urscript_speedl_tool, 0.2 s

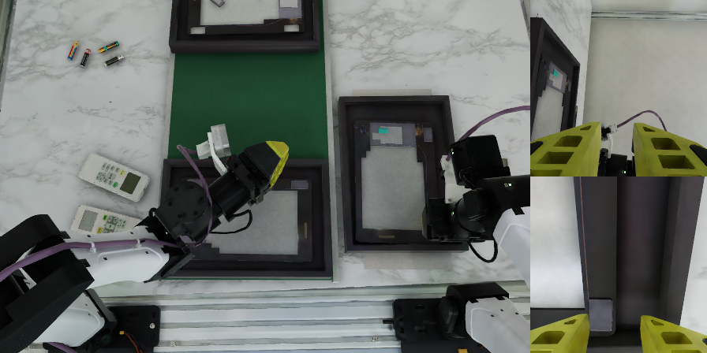R 293 809 160, 2 100 6, 100 -2 -2, 32. L 10 691 260, 76 3 65, 2 -100 2, 20. Camera 856, -2 95 30, 100 3 0

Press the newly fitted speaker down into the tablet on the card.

speedl(in_tool([0.002, 0.004, 0.000, -0.01, -0.02, 0.02]), a=5) # right
rq_move(165) # right
speedl(in_tool([0.000, 0.000, 0.000, 0.00, 0.00, 0.00]), a=5) # left
rq_move(200) # left
